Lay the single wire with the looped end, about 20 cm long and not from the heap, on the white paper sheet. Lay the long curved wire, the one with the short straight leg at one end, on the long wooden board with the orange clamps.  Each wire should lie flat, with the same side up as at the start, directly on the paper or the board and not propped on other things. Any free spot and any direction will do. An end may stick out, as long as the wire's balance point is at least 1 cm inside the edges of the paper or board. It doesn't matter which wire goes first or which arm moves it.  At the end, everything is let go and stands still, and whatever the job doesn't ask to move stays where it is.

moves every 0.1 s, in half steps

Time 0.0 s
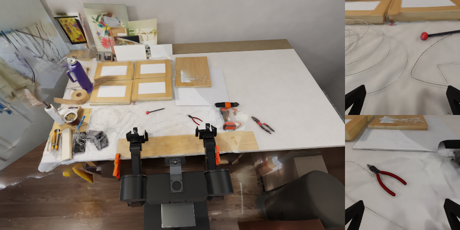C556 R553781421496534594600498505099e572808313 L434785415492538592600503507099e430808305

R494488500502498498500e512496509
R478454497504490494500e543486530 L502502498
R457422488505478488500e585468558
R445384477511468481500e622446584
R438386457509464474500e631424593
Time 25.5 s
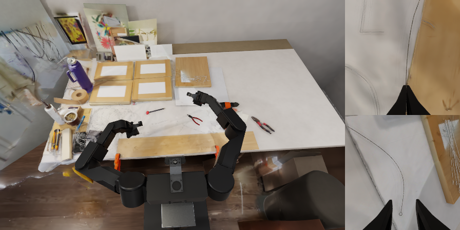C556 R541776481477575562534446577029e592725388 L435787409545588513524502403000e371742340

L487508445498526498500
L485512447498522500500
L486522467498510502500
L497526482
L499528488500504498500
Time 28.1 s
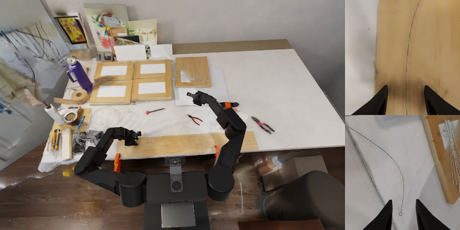C556 R541776481477575562534446577029e592725388 L432798398547588504508501400044e370745336

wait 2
L500460500
L500420500
L496392504506502502500
L490386507508500502500
L492434502
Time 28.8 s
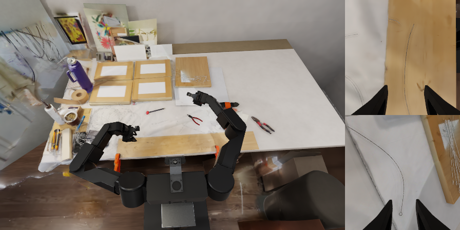C556 R541776481477575562534446577029e592725388 L433779398548587504509500400044e368737336

L496476500
L498498498
L498500498
L496498498
L496496500
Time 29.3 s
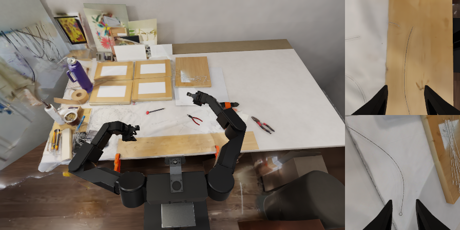C556 R541776481477575562534446577029e592725388 L433778398548588504508500400044e368735336

L496496500
L498496502
hold
hold
hold
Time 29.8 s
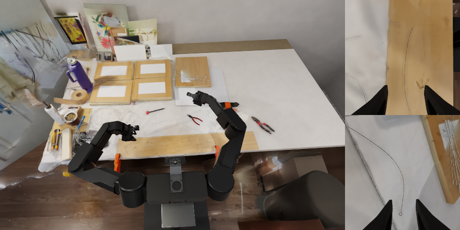C556 R541776481477575562534446577029e592725388 L433778398548588504508501400044e367735336

hold
hold
hold
hold
hold
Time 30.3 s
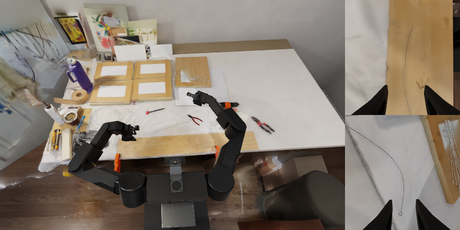C556 R541776481477575562534446577029e592725388 L433778398548588504508501400044e367735336

hold
hold
hold
hold
hold
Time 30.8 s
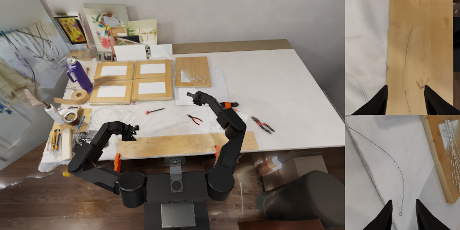C556 R541776481477575562534446577029e592725388 L433778398548588504508501400044e367735336

done
